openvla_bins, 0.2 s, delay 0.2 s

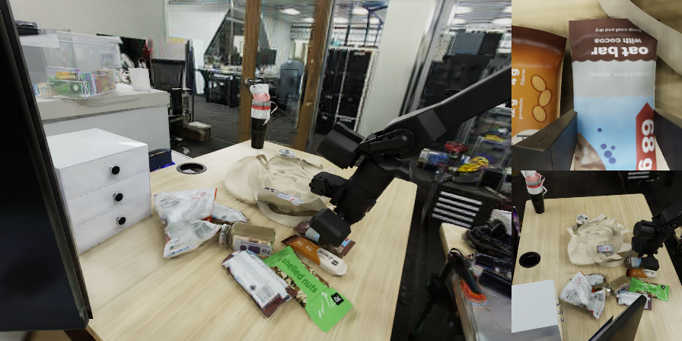R 151 134 538, -32 76 56, 64 -26 72, 46. Camera 343, 10 -91 -39

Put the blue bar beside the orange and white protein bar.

128 128 128 128 128 128 180
